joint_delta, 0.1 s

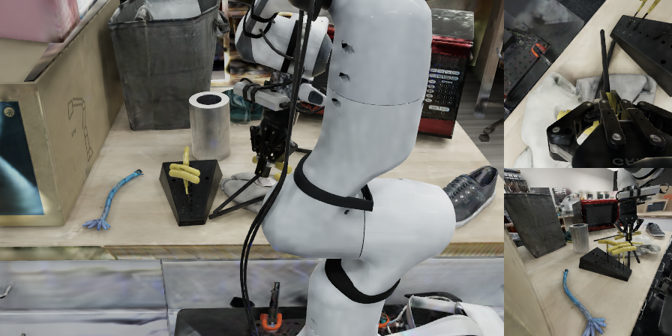R joints -3 -1 8 -138 21 119 43, 403 104 87, -30 30 -91, 79 61 -6, 13. Camera -546 159 687, 85 -3 -53, -3 -100 0

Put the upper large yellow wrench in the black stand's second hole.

R524389532421455577508488
